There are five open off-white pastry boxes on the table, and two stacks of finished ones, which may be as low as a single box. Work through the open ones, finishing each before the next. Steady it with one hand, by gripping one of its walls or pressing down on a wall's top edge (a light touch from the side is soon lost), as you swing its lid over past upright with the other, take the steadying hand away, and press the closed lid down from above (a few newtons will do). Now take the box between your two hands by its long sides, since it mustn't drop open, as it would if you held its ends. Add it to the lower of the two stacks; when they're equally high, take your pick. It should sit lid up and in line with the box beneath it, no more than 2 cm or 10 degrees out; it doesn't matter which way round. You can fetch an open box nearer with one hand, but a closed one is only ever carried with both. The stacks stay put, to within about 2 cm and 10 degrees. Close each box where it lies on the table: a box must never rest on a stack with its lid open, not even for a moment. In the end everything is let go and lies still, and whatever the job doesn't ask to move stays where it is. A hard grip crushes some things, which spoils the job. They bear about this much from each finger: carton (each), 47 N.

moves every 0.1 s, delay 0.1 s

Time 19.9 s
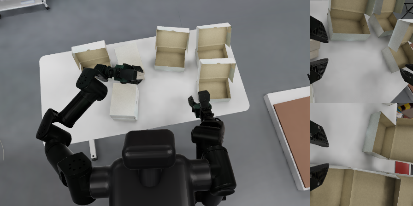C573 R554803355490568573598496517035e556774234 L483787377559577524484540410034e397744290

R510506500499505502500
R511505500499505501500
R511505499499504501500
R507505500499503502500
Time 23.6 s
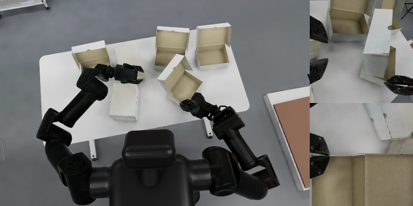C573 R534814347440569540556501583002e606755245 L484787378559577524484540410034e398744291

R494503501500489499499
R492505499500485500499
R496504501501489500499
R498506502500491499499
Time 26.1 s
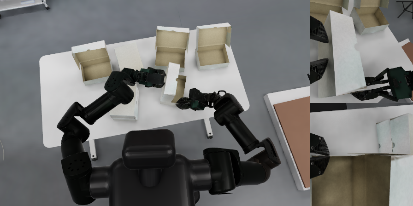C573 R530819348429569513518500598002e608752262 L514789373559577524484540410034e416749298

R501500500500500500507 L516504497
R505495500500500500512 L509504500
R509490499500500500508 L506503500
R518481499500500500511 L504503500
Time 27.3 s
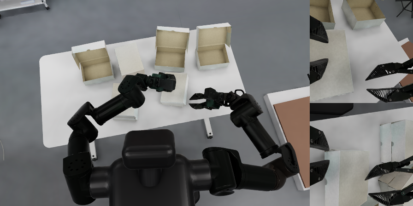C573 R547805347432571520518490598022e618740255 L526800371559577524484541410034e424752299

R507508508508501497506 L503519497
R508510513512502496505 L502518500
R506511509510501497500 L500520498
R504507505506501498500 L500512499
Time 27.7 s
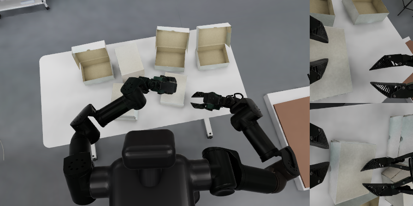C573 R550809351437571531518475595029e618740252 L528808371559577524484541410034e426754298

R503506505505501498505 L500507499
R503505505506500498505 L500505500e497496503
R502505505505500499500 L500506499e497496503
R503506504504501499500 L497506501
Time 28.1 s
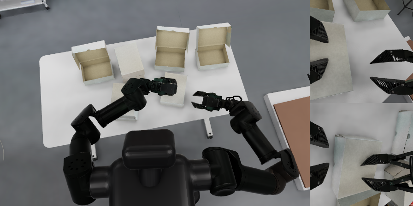C573 R552811353440570537518467593033e618741250 L528811370559577524484540410034e426754298

R503505505505501499500 L498506501
R503505505505500499500 L497507500
R503505504504500499500 L496508500
R502503502 L496507499
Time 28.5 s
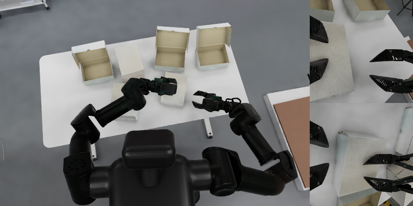C573 R553813355441569542517460590034e617742249 L529812371560576524483541411034e426754299

L496507498
L496507498
L496507499
L496507498
L496507498
L496507498
L496507498
R496503507504501498500 L485497501
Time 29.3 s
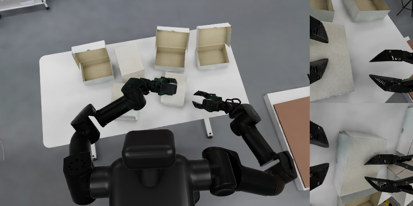C573 R553814355441569543518459589034e617743249 L529812371560576524483542411034e426754298

R493507513508501497500 L473488503
R492505508505500499500 L478488505
R494505507504500499500 L477492506
R495505511507500497500 L469499504
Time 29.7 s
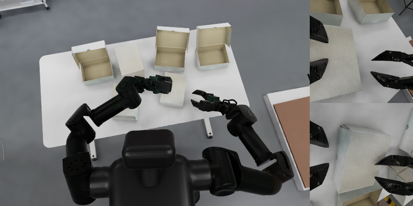C573 R552816359444567549517451586034e615745250 L521809372559577524483540410034e420752298

R493507510507500498500 L462501507
R492506510506500498500 L471507504500499501500
R493506510506501498500 L477512503
R491506511507501498500 L486525501
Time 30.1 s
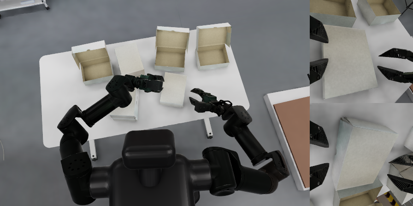C573 R550819363447565555515444581034e613748250 L511809374559577524483541410034e414751296

R490509511507500498500 L492534502
R492505508504500499500 L497526499
R492502505 L504515497
R491500505502500499500 L509510499
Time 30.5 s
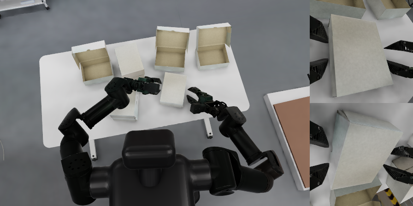C573 R547821367449561561514436576034e609752252 L507820375558578524484540410034e414753294

R489500503 L511508497
R489499502 L509504497
R492495502 L506498499
R491492500 L507495497
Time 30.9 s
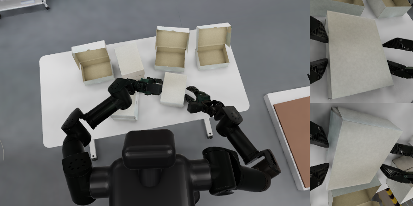C573 R544822369451561562513435575034e608754253 L510822375558578525484541410034e417754295

R486478500 L502480498
R483464502 L498466499
R482464503 L497467501
R483474502 L499476500
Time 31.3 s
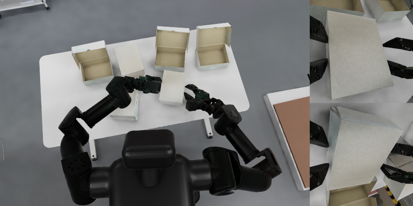C573 R542815369452562562513435575034e608753253 L507815375557578525484540410034e414752295

R487485500 L502487498
R490490499 L505493498
R492494498 L507497496
R492494498 L507497496
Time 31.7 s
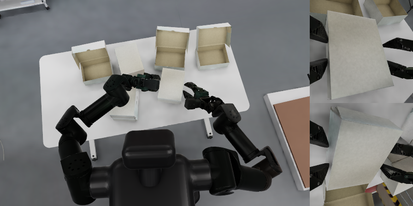C573 R541811370452562562513435575034e608753254 L506811376557578525484540410034e412750296

R492494498 L507497496
R492494498 L507497496
R492494498 L507497496
R492495498 L507497496
R479481508500495502500 L493483503500498498500
R465468519500492502500 L480470510500495498500
R459458527501491502500 L473462515501493499500
R459459527501491501500 L474461515501493499500
R459459527502491501500 L474461515501494498500
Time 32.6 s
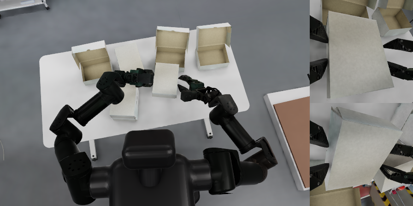C573 R531801378446563556506437577034e605755264 L496801381554578530493540409034e407747296

R459459526502491501500 L474462515500494498500
R461467523501491502500 L477470513500495499500
R463475521501492502500 L479477512501495499500
R466482516501493501500 L482484509501496499500
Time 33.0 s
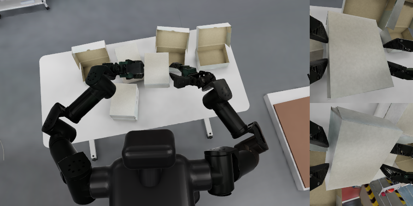C573 R519789389441563551498436577034e598756280 L484789388551578536503540408034e402743296

R464486515501493501500 L480488509501497499500
R462490515501493501500 L478492510500497499500
R461493515501493501500 L477495511500496499500
R461493515501493501500 L477496511500496499500
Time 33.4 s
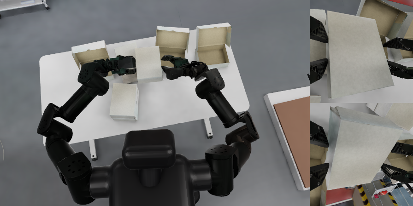C573 R509786396438563547493436576034e591755290 L474786393549578539508540409034e399741295

R460493515500492501500 L476496512500496499500
R460493515500492501500 L476495512500496499500
R460493516501493501500 L477495512501496499500
R460493515501493501500 L477495512501496499500
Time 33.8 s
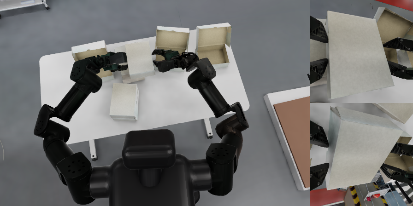C573 R496785405434563542487436575034e580752302 L461785399545578543517540410034e397739294

R461493514500493501500 L478495512500497498500
R473493507500495501500 L489495507
R476496505501495501500 L491498506501499499500
R475500506501495501500 L491502506501499499500
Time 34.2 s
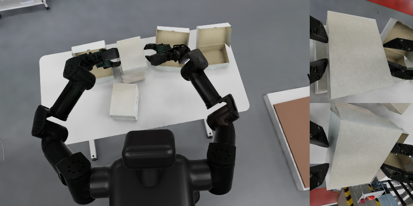C573 R486785412432563538482436574034e570747311 L452785404543578545522540411034e395738294

R477499504500496501500 L492502505500499499500
R482502502500497501500 L497505503
R485505501 L501507502501500499500
R488506499 L503508502
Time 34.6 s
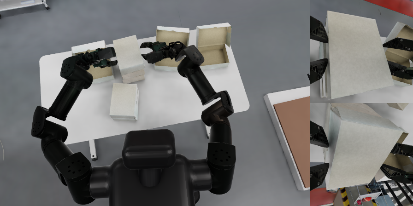C573 R481787415431563536480436574034e564744315 L447787406541578547524540412034e395737294

R489503498500497500500e496493505 L505506500
R490502497e498493505 L506505500
R492502497 L508505500
R493503496 L509506499
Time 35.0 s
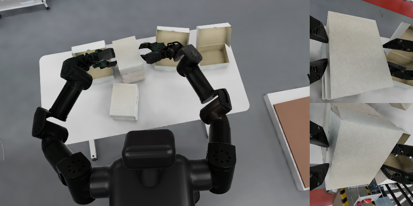C573 R480791416431563535479436574034e562742316 L446790407541578548525541412034e395738294

R493503497 L508506499
R492501496 L507505499
R492499496 L507503499
R492498496 L508501499
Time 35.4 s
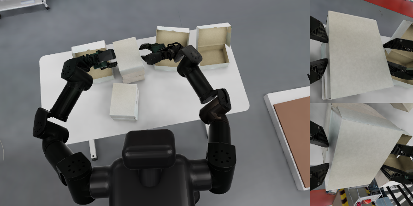C573 R480793416431563535479436574035e562742316 L446792407541578548525541412034e396739293

R492498496 L508500499
R492498496 L508500499
R492498496 L508500499
R492498496 L508500499
R492498496 L508500499
R492498496 L508500499
R497498498 L503500499
R501499500 L499500498
R507495502 L493496497
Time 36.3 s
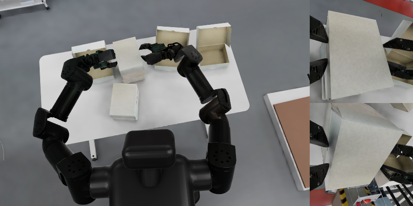C573 R480793416430563535478436573035e562741316 L446792407542578547524541412034e396739293

R511491504 L488492496
R516486505500503501500 L488485496
R517482504499506503500 L492480495500502500500
R518485500497510504500 L500478493500503500500
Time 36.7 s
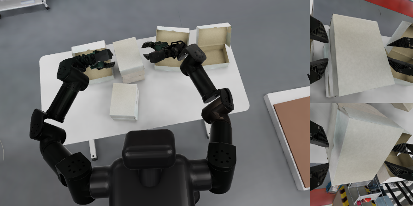C573 R484790417430563535479436574035e564741316 L443790405542578547524540412034e393738292

R520489498496513505500e528514484 L505478493501504500500
R519492495496515507500e527517480 L511481491501505500500
R520496494496516506500 L512482491500505500500
R519497492495517507500 L514483490500506500500
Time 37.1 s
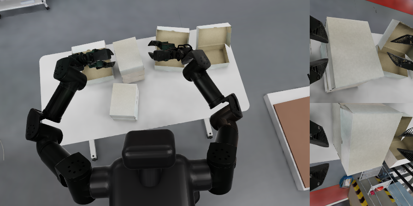C573 R493785416434559547502439579035e574747309 L446782401545578543518540410034e391735291

R519496494495517507500 L514484490501506500500
R517499495494517507500 L515489489500506500500
R515502495494517507500 L516492490500506500500
R512504495495517507500 L518497490500506500500
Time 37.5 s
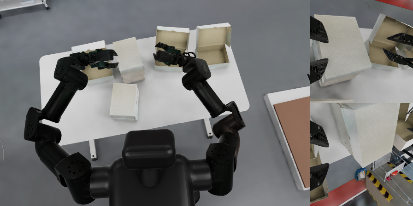C573 R500784415441557557525445580035e578754302 L451777397548578540511540409034e390734291

R510507495495517508500 L520502489500506500500
R510508495495517508500 L521505489500506500500
R511509495494518507500 L522507488500506500500
R510508495494517507500 L521508488500506500500
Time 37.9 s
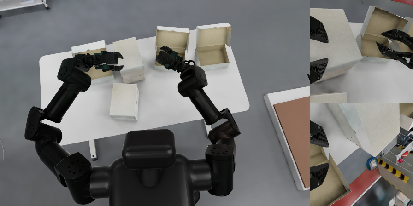C573 R506788413453556569553456572035e573761295 L459777392552578536503540408034e391735291

R509507496495517508500 L522508488500506499500
R512508497495518508500 L521507489500506499500
R512509496495517507500 L521507488500506500500
R515509496495517507500e485507492 L521507488500506500500
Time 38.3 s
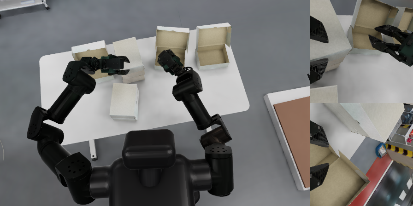C573 R511792412466557575574467558035e564766290 L467780388555577532496540408034e392737291

R518510495494518507500e487505492 L522507488500506500500
R524510495495518507500 L521507489500506500500
R525511494495517508500 L522507489500506500500
R528515493494518508500 L521507488500506500500
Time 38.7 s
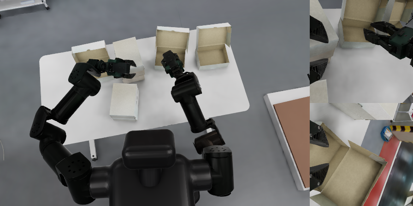C573 R519796410481559578589478539035e557769286 L475782383557578527489540409034e394738292

R529513493494518507500e489504491 L522507488500506500500
R529513493495518507500e494503493 L521507488499506500500
R530511495496516506500 L520506489499506500500
R518509496497510505500 L512504493500504500500
